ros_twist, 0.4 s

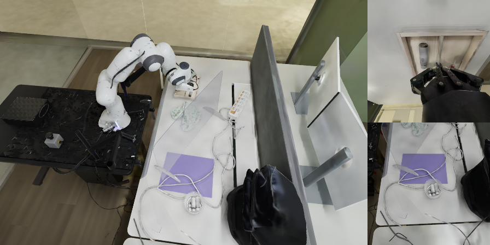R -418 434 24, -30 2 -95, -9 -100 1, 5. Camera 823 548 1266, -58 -6 -81, -11 99 0

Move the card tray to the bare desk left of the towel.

twist: {linear: {x: -0.002, y: 0.000, z: -0.001}, angular: {x: 0.00, y: 0.00, z: 0.00}}
gripper: {position: 0.000}
